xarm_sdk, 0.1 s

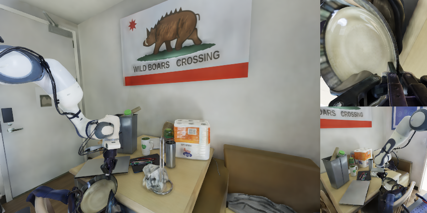R 509 62 101, -17 -10 -98, 86 48 -20, 5. Camera 212 -604 569, 74 66 -11, 67 -74 -2
arm.set_servo_cartesian([508.6, 61.6, 101.1, -168.5, 0.2, 119.2])
arm.set_gripper_position(48)

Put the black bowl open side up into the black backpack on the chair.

arm.set_servo_cartesian([493.5, 55.7, 74.5, -170.6, -0.1, 115.2])
arm.set_gripper_position(0)
